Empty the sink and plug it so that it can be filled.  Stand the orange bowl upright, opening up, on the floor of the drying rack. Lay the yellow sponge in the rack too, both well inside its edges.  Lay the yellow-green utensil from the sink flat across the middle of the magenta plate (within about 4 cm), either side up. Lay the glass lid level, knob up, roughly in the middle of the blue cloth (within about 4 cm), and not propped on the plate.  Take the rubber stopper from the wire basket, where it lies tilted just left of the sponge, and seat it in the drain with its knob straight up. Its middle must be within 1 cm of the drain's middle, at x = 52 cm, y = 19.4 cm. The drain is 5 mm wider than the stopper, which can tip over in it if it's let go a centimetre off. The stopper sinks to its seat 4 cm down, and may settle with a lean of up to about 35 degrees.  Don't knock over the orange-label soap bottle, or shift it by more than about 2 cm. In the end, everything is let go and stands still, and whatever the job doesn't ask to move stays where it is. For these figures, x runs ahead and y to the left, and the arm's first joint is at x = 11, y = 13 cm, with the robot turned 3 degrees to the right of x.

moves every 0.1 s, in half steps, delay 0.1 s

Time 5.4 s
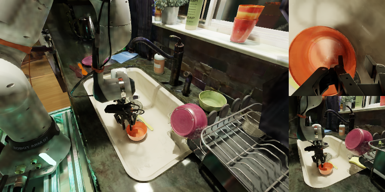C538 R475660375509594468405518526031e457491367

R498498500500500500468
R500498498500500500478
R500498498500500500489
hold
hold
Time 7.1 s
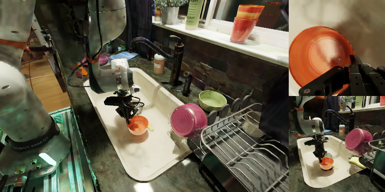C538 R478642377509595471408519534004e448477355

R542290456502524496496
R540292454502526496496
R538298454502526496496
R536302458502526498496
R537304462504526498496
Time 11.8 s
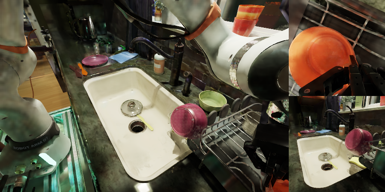C538 R570590279503596471423521560004e463476321

R496496500
R496496500
R496496500
R497476506498500500540
R495456513498500500540
R489416529498496498540
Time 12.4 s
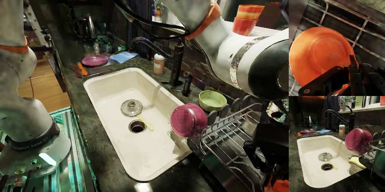C538 R570588280502596471423521560015e461475321

R480382544498492496540
R455366571495480494540
R428360587493468491540
R396388613489456493540
R372418629487448493535
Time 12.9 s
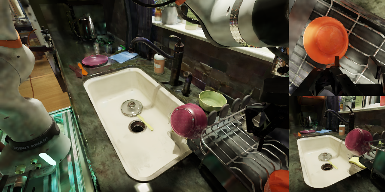C538 R567565292510595469417525550063e448467322

R357456645482444498525
R356484651480440500516
R360504652478440500506
R366512652476442500500
R372516649474444501500
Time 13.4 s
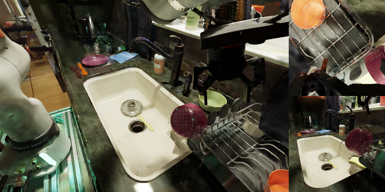C538 R546559320520591463404526513088e424457322

R376518647474444501500
R383534638472440499500
R390548629470434497500
R414578603469430491500
R434600585472428485500
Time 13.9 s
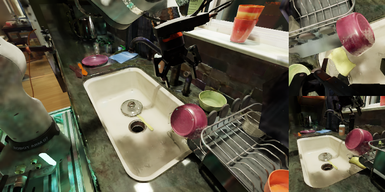C538 R527565347535583456407523470088e414456323

R461626558476428478500
R476644543478430478500
R489662531476432478500
R499672528476436480500
R522670516475446486500
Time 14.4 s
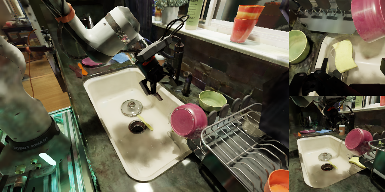C538 R524585353566564461435524428088e421458328

R541666506473454493500
R562640492476470498500
R579618486480480502500
R582596480485490508500
R582580472489496509500
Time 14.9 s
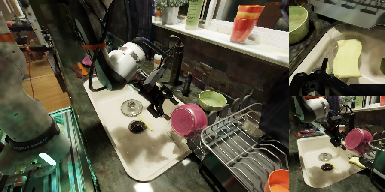C538 R535605350576554464451512414088e443465338

R566564475491496511500
R550554481493496511500
R527542493495494509500
R508536503499494508500
R497530508501494508500
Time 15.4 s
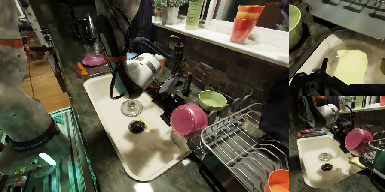C538 R546611345575553460450506414088e453472340

R491526507503494508500
R489524507503494508500
R488524505503494508500
R488522505503494508500
R490518503503496506500
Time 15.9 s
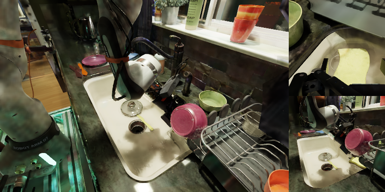C538 R545613346575554462451505413088e454472340

R494510501
R496504500
hold
hold
hold
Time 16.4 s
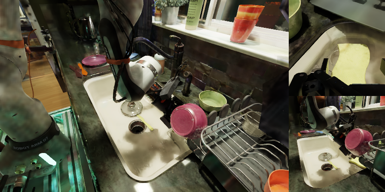C538 R544614346574556463452505412088e455473340

hold
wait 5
R505510493500504500500
R511524489500508500500
R515540487500510500500
R519554486500510500500
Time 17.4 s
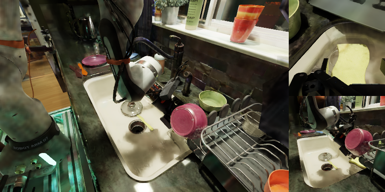C538 R545615345574556462451506413088e456474341

R521560488498508500500
R521560492498506500500
R522552494
R522546496
R518530494491502495500
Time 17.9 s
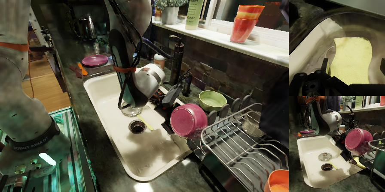C538 R547624344571558461448506415088e461479342

R514516495487504491500
R510508497489504491500
R506504503491502493500
R505504508493502495500
R503502508496502496500
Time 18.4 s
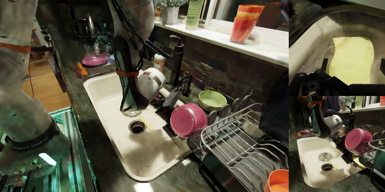C538 R548626342572555458448504415088e464482344

R503502506496502496500
R501504506
R500504502
hold
hold
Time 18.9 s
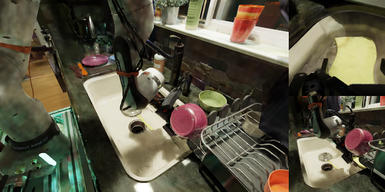C538 R548626343573553457447503415088e464483345

hold
hold
hold
R500498498500500500460
R500498498500500500460
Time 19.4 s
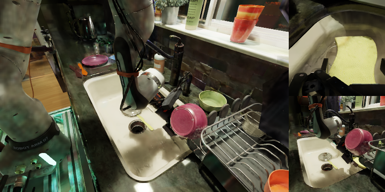C538 R548626343573553456447503415086e465483345

R500498498500500500460
R500498498500500500460
R498498498500500500460
R498498498500500500460
R498498498500500500460
